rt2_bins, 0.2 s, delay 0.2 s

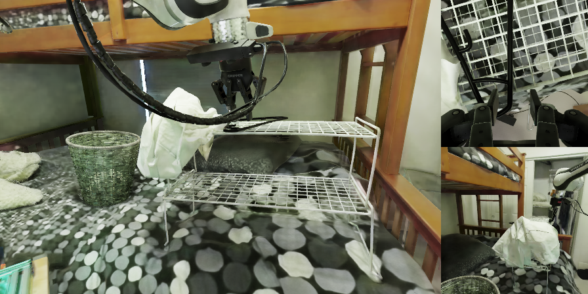R 596 0 425, 15 3 -99, 43 -90 4, 39. Camera 213 -501 538, 51 81 -29, 84 -54 -4

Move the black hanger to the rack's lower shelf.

0 129 128 127 128 128 128 143
